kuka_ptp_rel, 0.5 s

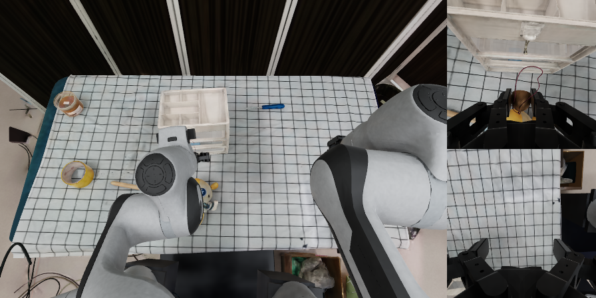R joints 0 -40 0 -153 1 112 45, 333 -247 317, -1 1 -100, -100 0 1, 85. L joints 24 -34 -60 -165 -56 162 -43, 393 110 197, 42 -2 -91, 19 -98 11, 26. Camera 156 -3 885, 37 2 -93, 9 -100 1

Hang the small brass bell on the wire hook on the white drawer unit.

L: PTP_REL {A1 7.72, A2 3.76, A3 -11.68, A4 1.89, A5 -2.57, A6 6.57, A7 -4.86}
L: GRIP(0.3)
